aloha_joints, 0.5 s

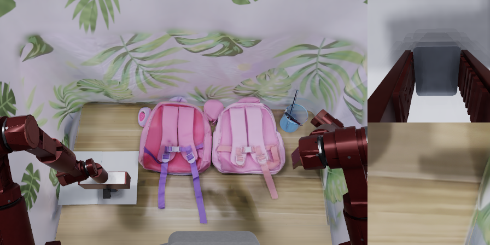R joints 43 109 63 104 -127 -41 130, 381 -412 90, 1 -2 -100, 3 -100 2, 92. L joints 138 -84 -85 -122 -12 -3 20, 309 326 35, 1 1 -100, -1 100 1, 28. Camera 55 45 1228, 40 1 -92, 0 -100 -1
[2.416, -1.471, -1.479, -2.126, -0.213, -0.057, 0.341, 0.30, 0.747, 1.900, 1.091, 1.821, -2.220, -0.716, 2.272, 1.00]

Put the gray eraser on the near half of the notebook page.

[2.416, -1.466, -1.475, -2.133, -0.267, -0.051, 0.394, 0.24, 0.747, 1.900, 1.091, 1.821, -2.220, -0.716, 2.272, 0.98]
